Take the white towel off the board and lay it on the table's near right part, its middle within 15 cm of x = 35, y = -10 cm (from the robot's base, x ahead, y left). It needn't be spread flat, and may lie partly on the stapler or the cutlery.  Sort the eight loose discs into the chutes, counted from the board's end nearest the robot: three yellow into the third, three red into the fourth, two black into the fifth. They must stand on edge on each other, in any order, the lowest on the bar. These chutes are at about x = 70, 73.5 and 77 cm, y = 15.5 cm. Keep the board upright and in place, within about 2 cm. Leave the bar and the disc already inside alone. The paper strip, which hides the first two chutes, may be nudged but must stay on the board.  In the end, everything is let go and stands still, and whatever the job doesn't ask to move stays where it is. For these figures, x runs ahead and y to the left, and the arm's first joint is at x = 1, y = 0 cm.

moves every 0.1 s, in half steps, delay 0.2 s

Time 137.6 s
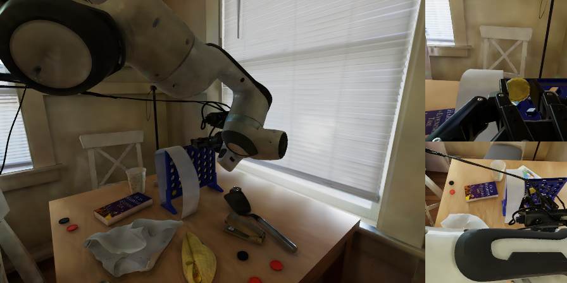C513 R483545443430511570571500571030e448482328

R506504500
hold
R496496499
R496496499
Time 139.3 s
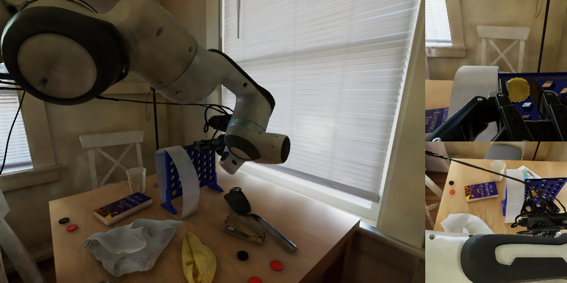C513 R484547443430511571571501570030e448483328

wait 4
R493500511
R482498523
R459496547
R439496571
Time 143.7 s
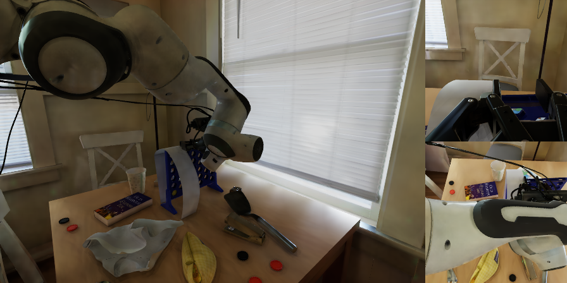C513 R470549459431510572572500569045e446482334

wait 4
R515496480
R532492464
R549492420496500493500
R562490382494498489500
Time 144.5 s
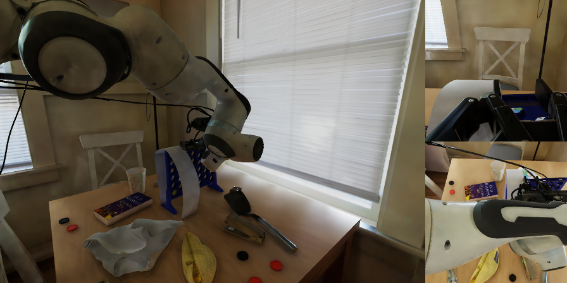C513 R471550458431510572572501569045e446481333

R526506352487496479500
R484524339479496469500
R435542338474494460500
R405554342470494453500
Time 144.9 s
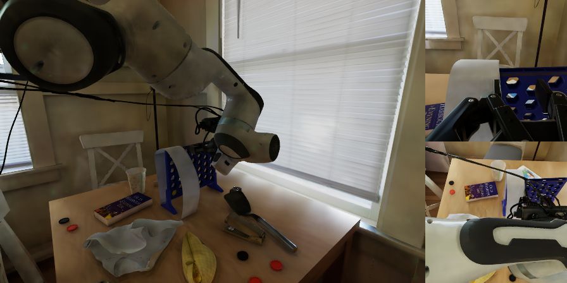C513 R481552441433520572573499568045e444475328

R380564355465494446500
R363568362464494442500
R344568379463492439500
R332568394462490437500
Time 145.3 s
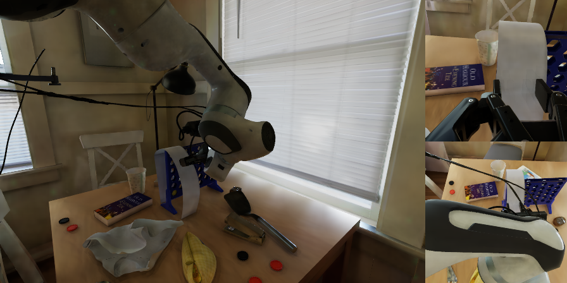C513 R471561423438544565571495570045e434459323

R320566415462488437500
R315562431463486439500
R312556449466484442500
R317554458466484444500
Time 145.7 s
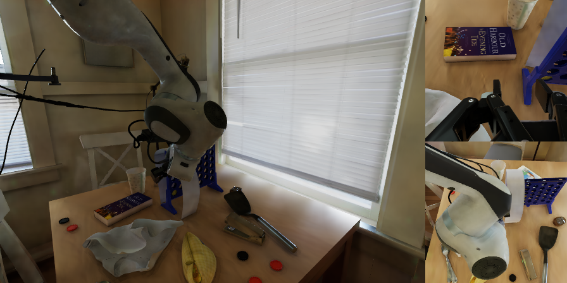C513 R449572414452571552565489575045e414443325

R322552467467484446500
R329550473466484448500
R332548478466484450500
R337550480465484453500
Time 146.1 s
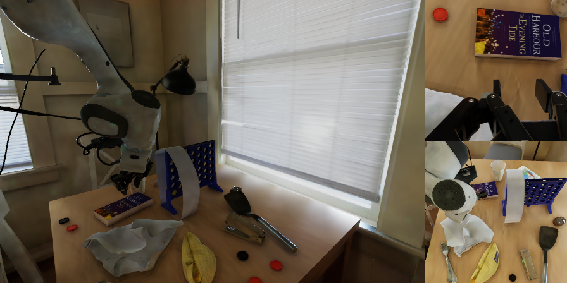C513 R422581412470589535555487582045e397436329

R342550481464482455500
R341552486464482455500
R340560488462484456500e461518561
R329570492459482454500e456528582
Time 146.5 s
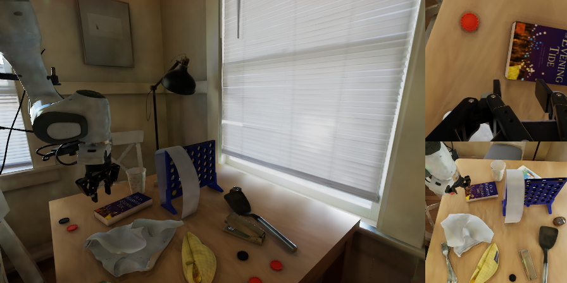C513 R400586412487598517545491589045e388435333

R341588492463484460500e463542605
R358606492465486463500e467556623
R403604494472490472500e476558618
R451598497480494479500e487556606
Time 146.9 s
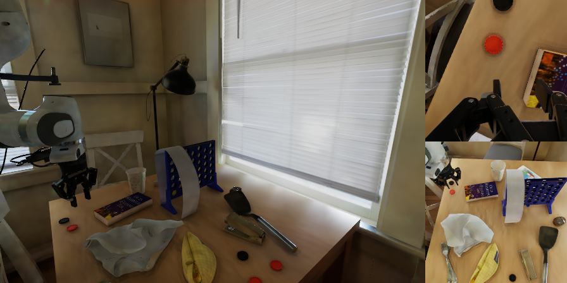C513 R380592412501600504538496592045e384438340

R491572499488498489500
R515546499489498493500
R518524498492498496500
R509512497495496497500
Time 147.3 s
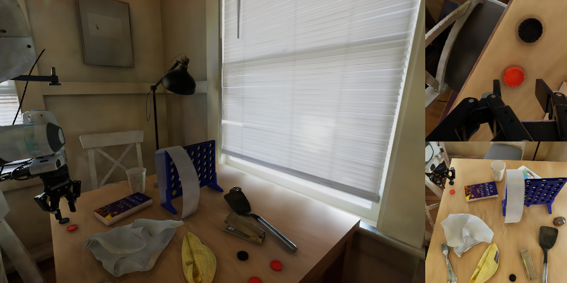C513 R373603412508600498537499593045e381443351

R504508494495496497500
R503506491495496497500
R503506491495496497500
R500506494
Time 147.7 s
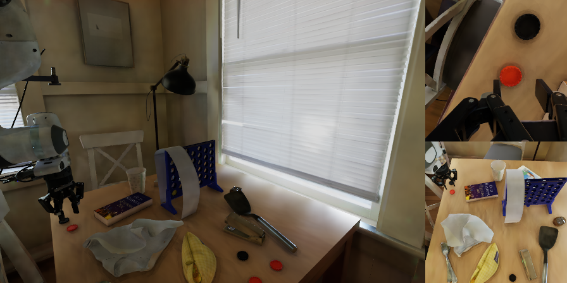C513 R374604412509600498537499593045e382444353

R499504496
hold
hold
hold
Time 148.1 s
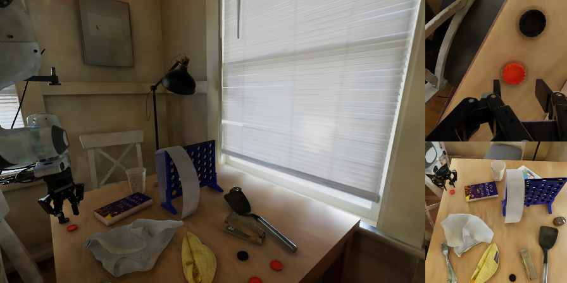C513 R375605411510599496536500593045e382444353

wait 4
R500510500
R501522502
R499538503
R499550504
R497550505
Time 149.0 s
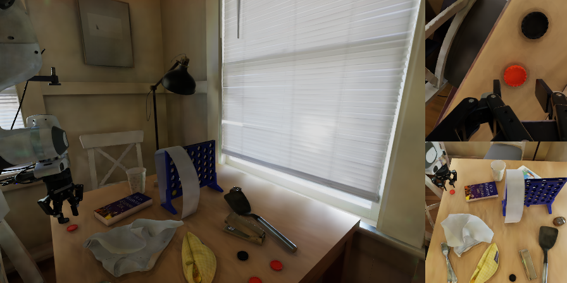C513 R374606411510599495534501594045e382446355

R496546508503506503500
R495534510505506503500
R495524510505506503500
R495514510505504503500
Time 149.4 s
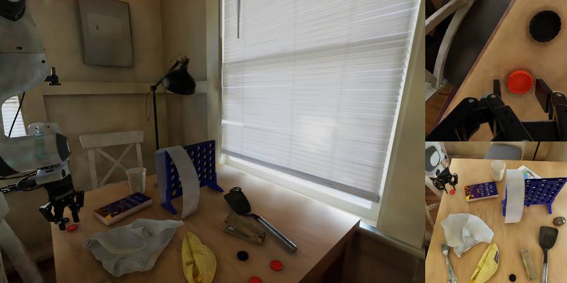C513 R375612411511599493534503594045e382449359

R494508508508504504500
R494504508508504504500e489502504
R496504508508506504500
R495504504505506503500
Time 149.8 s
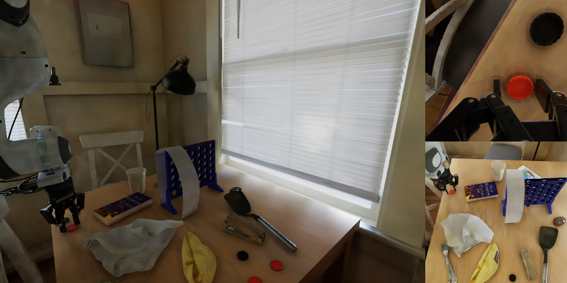C513 R375614411511599494534502594045e381450361

R492504503506506504500
R494502500503506503500
R495502497501506504500
R498500494
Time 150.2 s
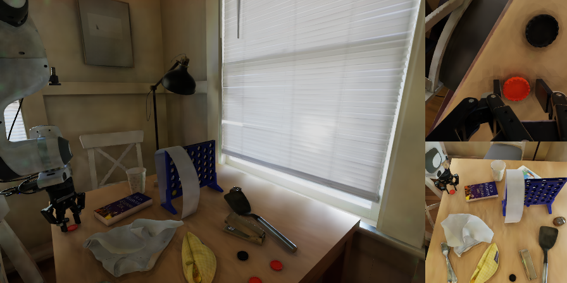C513 R374614412511599496534500594045e380451361

R499498496
R501498496
hold
hold
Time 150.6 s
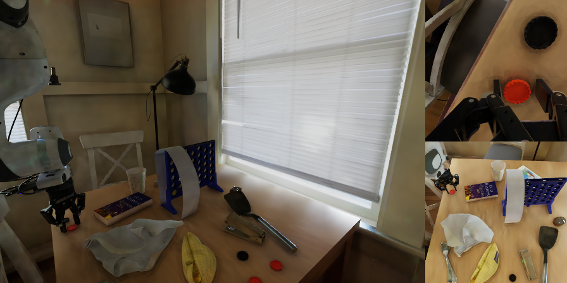C513 R374614412509599496537501593045e380451361

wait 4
R500496500500498500460
R500496500500498500460
R502496499500498500460
R501498497500498500469
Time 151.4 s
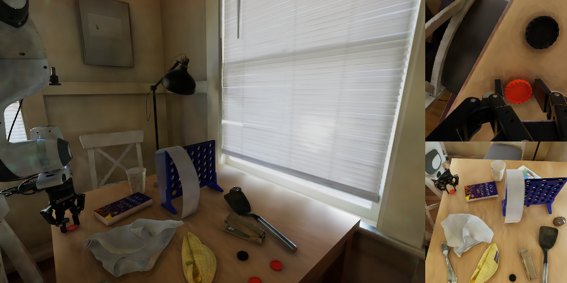C513 R374614412509599496537500593031e380451361

R501500497500498500470
R499500498500498500470
R500500500500500500470
hold
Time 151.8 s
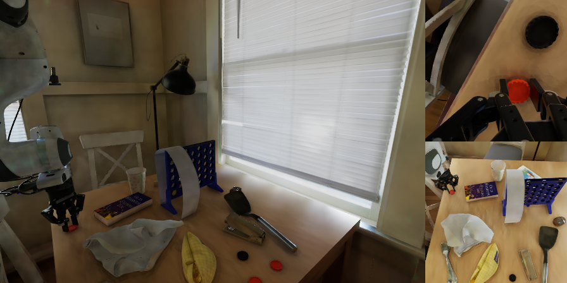C513 R374614412509599496536501593030e380450361

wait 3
R500476500
R500452500
R508406499503500501490
R522368495
R570366487508506506490
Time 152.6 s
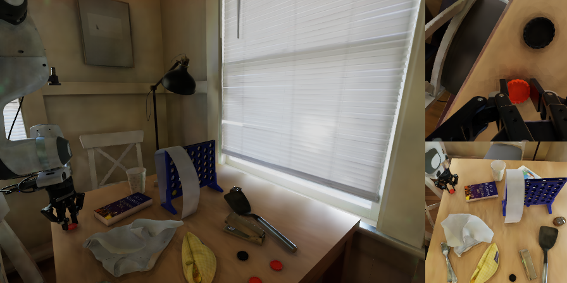C513 R373610413507600497536500593030e381447356

R613380479515510512490
R648406470520514516490
R663428469523516520490
R660438474525516523490
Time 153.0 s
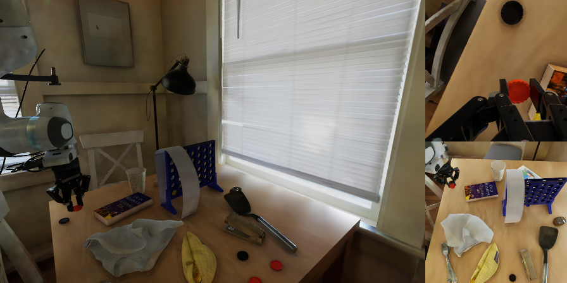C513 R386593413501600503541497591030e384439342

R652442481525514525490
R649440490526514527490
R648438495527514529490
R647436504526512534490
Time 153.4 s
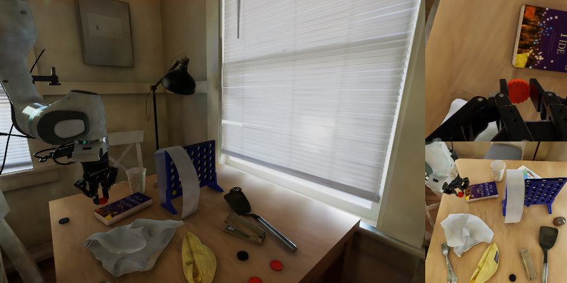C513 R412585408491598516551491586030e387434331

R644432515527510535490
R643432530528510541490
R645432538530512545490
R645436555533510548490
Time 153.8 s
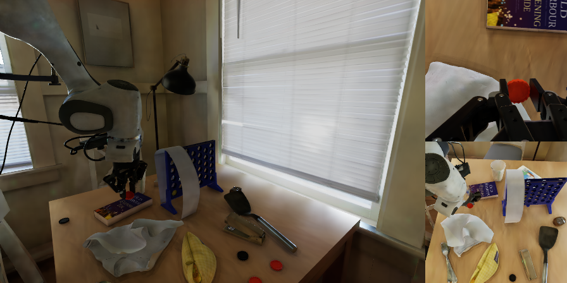C513 R435576404479593529558488580030e391434326

R647442569536510551490
R643448587538508557490
R637454600539506559490
R625460614541504558490
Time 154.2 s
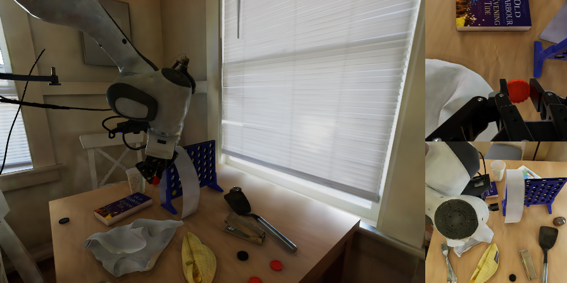C513 R456564408463581546566488574030e403438325

R615464624541502558490
R601466633541498558490
R592466636541498560490
R586468638539496561490
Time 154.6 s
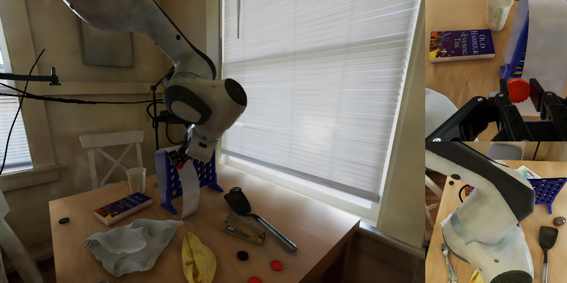C513 R472556421447559562571491570030e422449328

R583468635539496559490
R578472619533496554490
R570476603529496549490
R556486578520496542490
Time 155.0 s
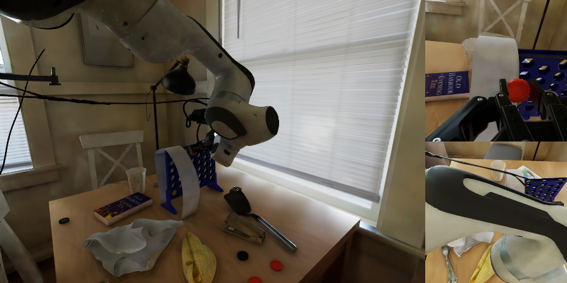C513 R482549439436531571573493569030e438467332

R544492557515496533490
R529500537508496523490
R518502521502496518490
R508504512498494513490
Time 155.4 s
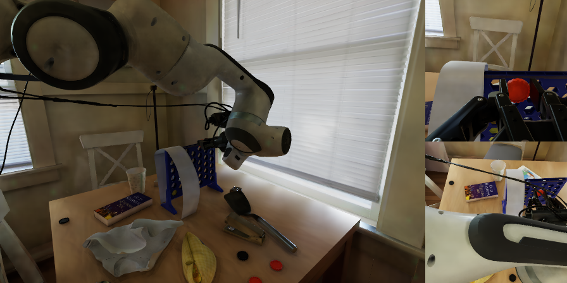C513 R489546448433514573573495568030e446483335

R503504508497494511490
R500506506496496512490
R497510505496496512490
R497512505497496509490
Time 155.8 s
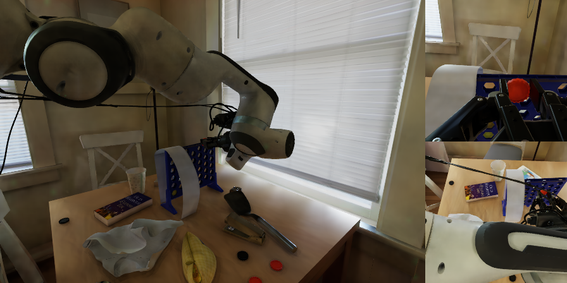C513 R490545449432512573573496568030e447488336

R500508506497496505490
R504502505
R503498503
hold
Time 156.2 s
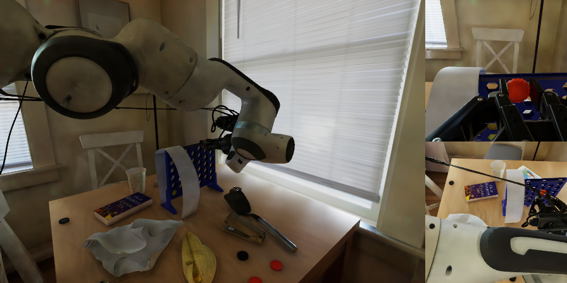C513 R490547450431509572572501570030e448491337

hold
R499502496
R496504495
R497504497
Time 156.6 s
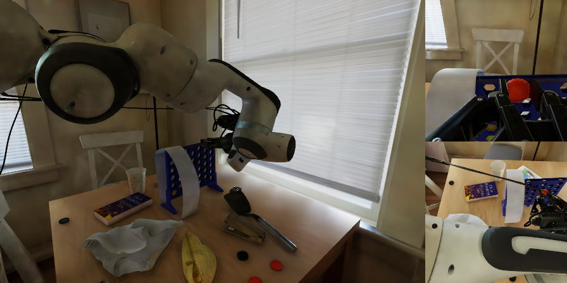C513 R490546450431509571572500570030e448492337

R497502497
R497502497
hold
hold
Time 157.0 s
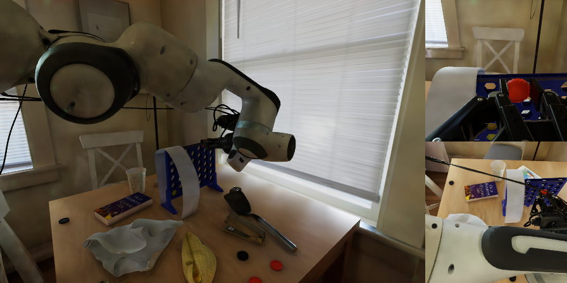C513 R490547450430510571571500570030e448492338

hold
R488500508
R477498520
R456496544
R437492565
R432488575
R437488576499506498490
R454488558501508497490
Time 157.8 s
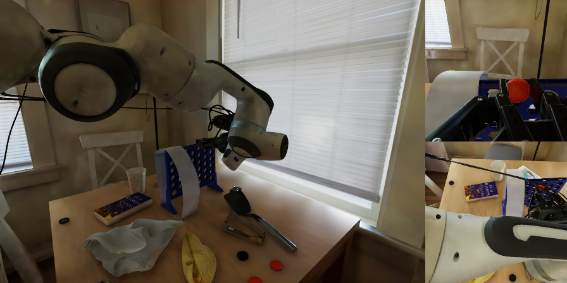C513 R482547456428510569569501572030e446491340

R472488541501510497490
R491494522502510499490
R499500511504510499490
R504508507504510499490
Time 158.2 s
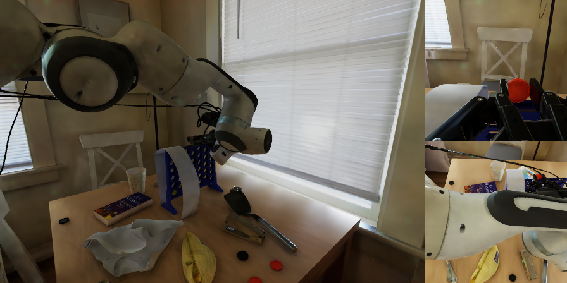C513 R475546463428511568569502572030e444488343

R507512508504508499490
R507514508504508499490
R509516508506508498490
R511514509506508498490
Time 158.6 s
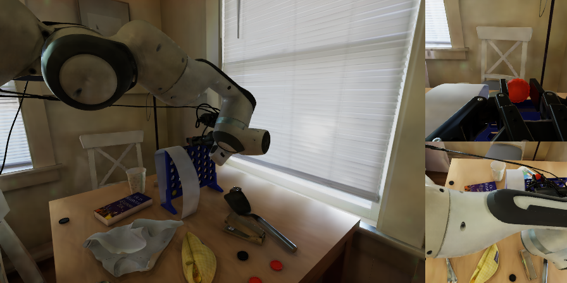C513 R475548463428511568569503572030e444488343

R511512509506508498490
R511508509506508498490
R512504511506508498490
R511504509506508498490
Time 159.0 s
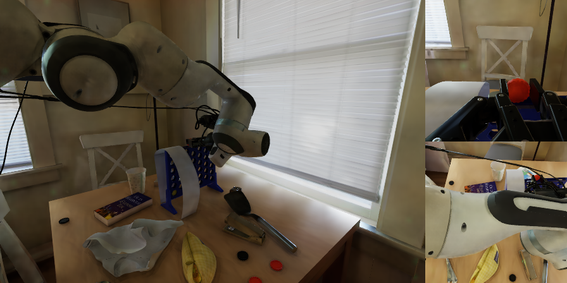C513 R475549463428511569569503572030e444488343

R512504511506508498490
R509502508504508499490
R504500507504504501490
R501498504
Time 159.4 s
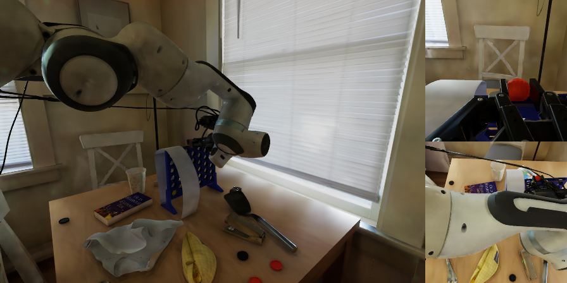C513 R476550464430511570571501570030e444488343

R499496503
R501496502
hold
hold
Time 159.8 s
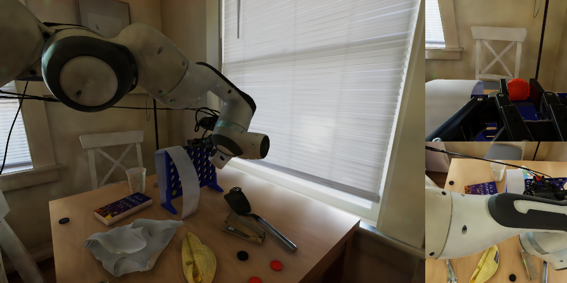C513 R476549464430510571572500570030e444488343

hold
hold
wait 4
R500500500497500499515
R500500500497500499515
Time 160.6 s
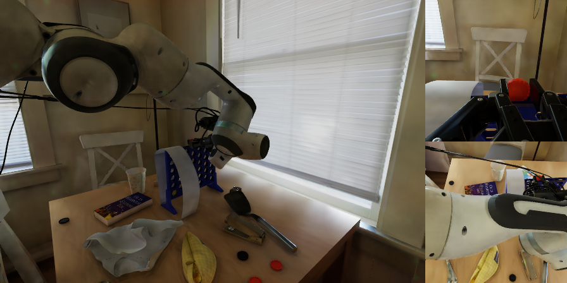C513 R476549464430510571572500570030e444488343

R500500500497500499515
R500500500499500498508
hold
hold
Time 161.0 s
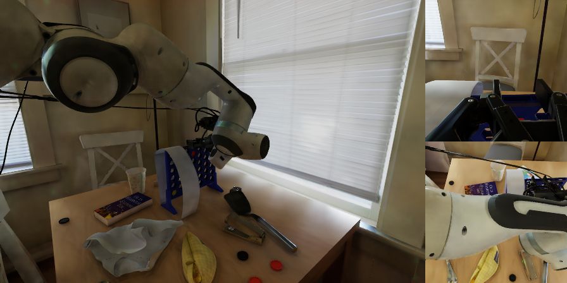C513 R476549464431510571572500570045e444488343

hold
hold
hold
hold
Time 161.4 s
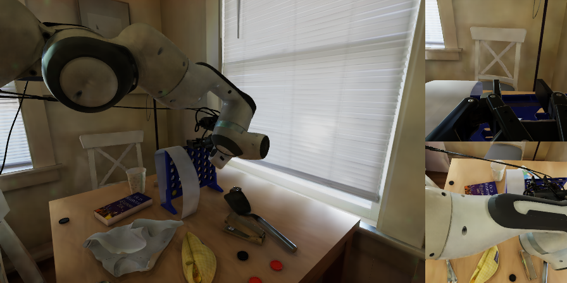C513 R476549465431510571572500570045e444488343

hold
R515494482
R532490464
R564492426493500492500
R586496391487498485500
R582512378475496475500
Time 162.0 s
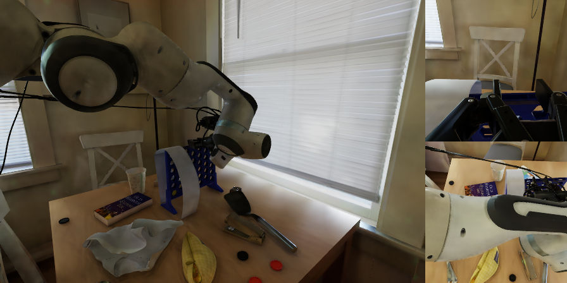C513 R480549462432512572573499569045e445487341

R565524379466496467500
R542534393460494461500
R523542406456494458500
R519550411453496454500
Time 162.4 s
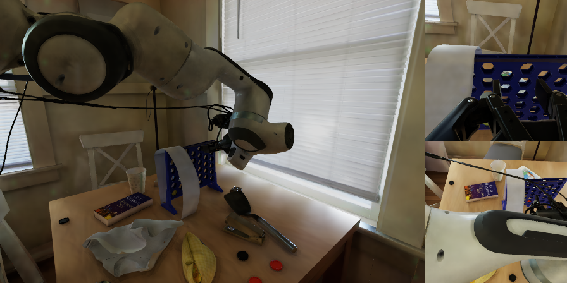C513 R494552445436532570572495569045e445483336

R520558409453496453500
R525562399452496451500
R531564391454496452500
R540568379454494452500
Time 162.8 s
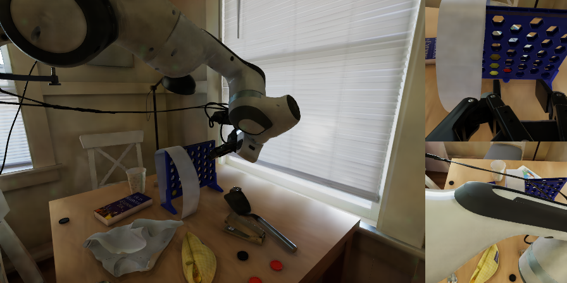C513 R501560433446561558570494571045e441473336

R545572371456492451500
R554576364457490453500
R557578361458490455500
R563580359458488457500
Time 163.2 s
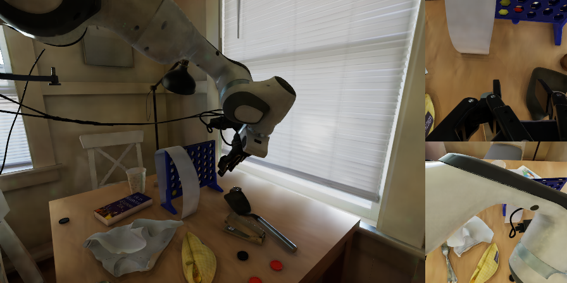C513 R511570416465584541567492574045e436467337

R566580358459488459500
R569580359460486461500
R569580361460486463500
R571584365459486465500
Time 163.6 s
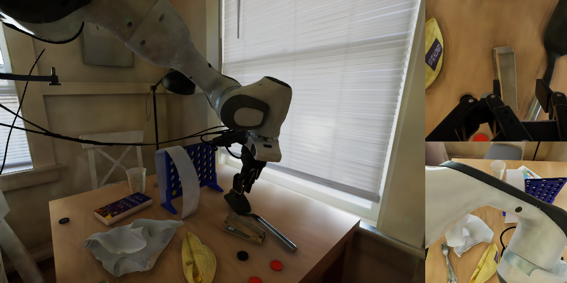C513 R524581395486597520562493578045e434465338

R572588368460488467500
R558598396466490473500
R544606422475492481500
R521596457484496491500
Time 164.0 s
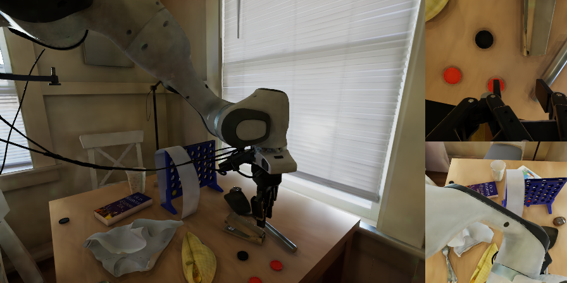C513 R536591375504600501556497583045e435467339

R508582478490500495500
R501554491493502498500
R501530496
R501516497
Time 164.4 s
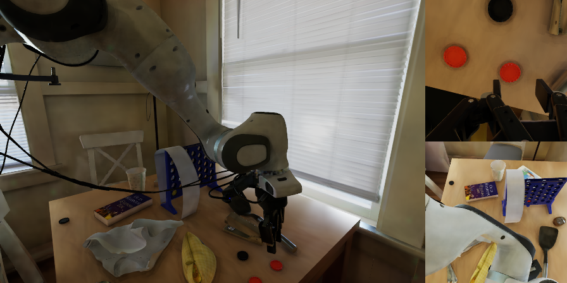C513 R539602370509600496554498584045e438472341

R501512496
R500512494
R500514494
R501514496
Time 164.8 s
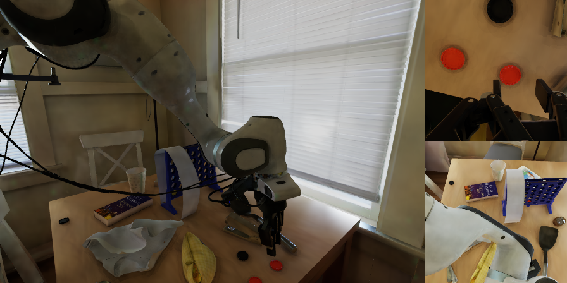C513 R539603371510599496554498584045e438474342

R499512498
R500510500
R500504500
hold
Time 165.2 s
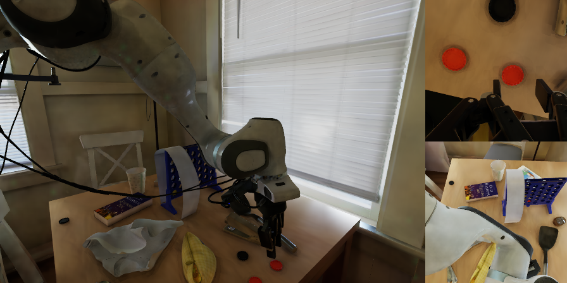C513 R539604370509599494555500584045e438474342

hold
R497496499
R497498499
R496498499
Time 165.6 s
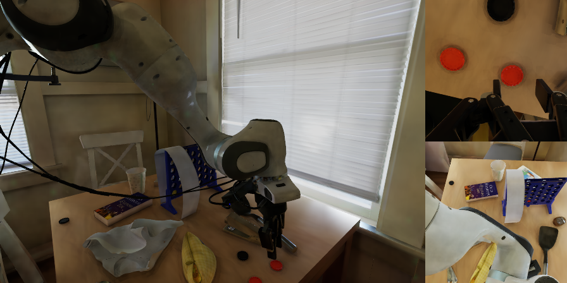C513 R539605370510599494555500584045e438475343

hold
hold
hold
hold
